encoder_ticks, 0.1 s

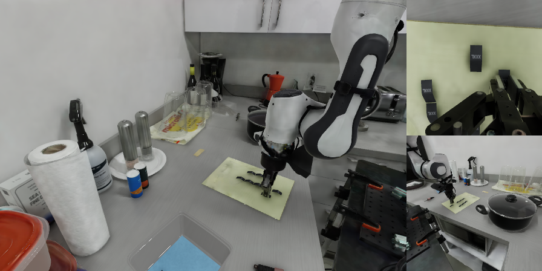R joints 13 25 2 -148 -13 172 19, 404 126 18, -1 0 -100, -14 99 0, 12. Camera 259 645 495, 56 -69 -47, -77 -63 1
2191,2334,2066,366,1897,4010,2265,12

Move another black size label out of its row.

2191,2336,2066,372,1898,4011,2265,0
